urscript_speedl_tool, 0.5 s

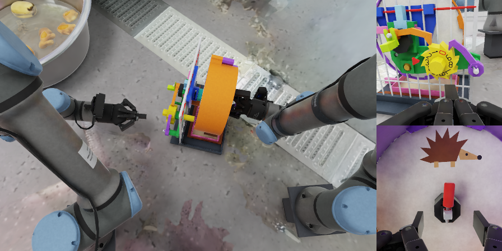R 147 771 387, -96 -1 27, -8 97 -24, 62. L -146 808 330, 99 14 -2, -3 3 -100, 1. Camera 973, 3 94 34, 100 -3 0

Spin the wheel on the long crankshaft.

speedl(in_tool([0.002, 0.000, -0.050, 0.01, 0.05, 0.00]), a=5) # right
rq_move(74) # right
speedl(in_tool([0.000, 0.000, 0.000, 0.00, 0.00, 0.00]), a=5) # left
rq_move(255) # left
